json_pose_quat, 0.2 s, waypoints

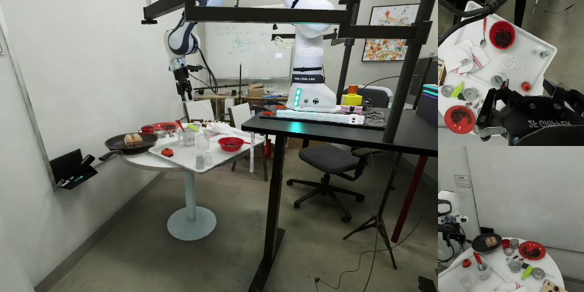R 564 113 303, -20 -7 -98, -30 95 -1, 84. Camera -173 1008 473, 49 -80 -35, -86 -52 -1
{"arm": {"position": [0.564, 0.113, 0.303], "rotation": [0.102, 0.153, -0.983, 0.019], "gripper": 0.084}}

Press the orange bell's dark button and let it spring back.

{"arm": {"position": [0.570, 0.109, 0.308], "rotation": [0.102, 0.151, -0.983, 0.017]}}
